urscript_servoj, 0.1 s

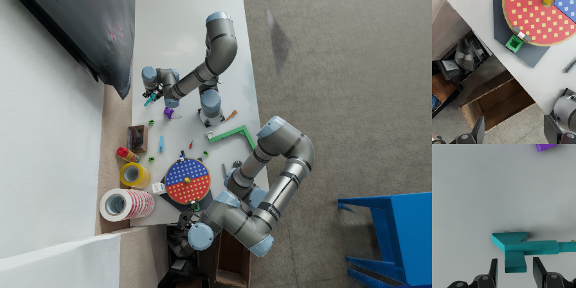R joints -105 -80 -144 -35 79 -135, 297 -574 78, 14 -22 -97, 88 48 1, 42. L joints -65 -61 -102 -108 90 85, 296 299 391, 0 -1 -100, -87 -50 1, 66. Camera 219 244 1429, -11 -24 -96, -91 42 0
servoj([-1.8362, -1.3926, -2.5113, -0.6127, 1.3859, -2.3564]) # right
rq_move(133) # right
servoj([-1.1264, -1.0599, -1.7814, -1.8785, 1.5701, 1.4881]) # left
rq_move(62) # left

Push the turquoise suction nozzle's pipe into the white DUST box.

servoj([-1.8387, -1.4159, -2.5178, -0.5828, 1.3864, -2.3591]) # right
rq_move(134) # right
